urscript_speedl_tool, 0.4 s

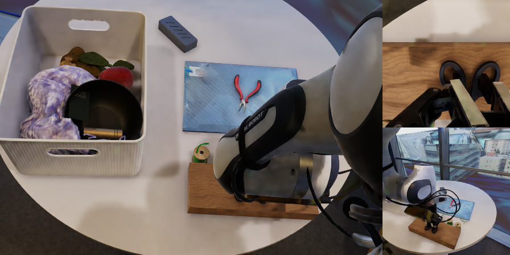R 236 797 383, 0 100 0, -100 0 2, 28. Camera 847, 10 83 55, 99 -13 0

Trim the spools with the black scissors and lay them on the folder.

speedl(in_tool([-0.001, 0.002, -0.002, 0.00, 0.00, 0.00]), a=5)
rq_move(255)
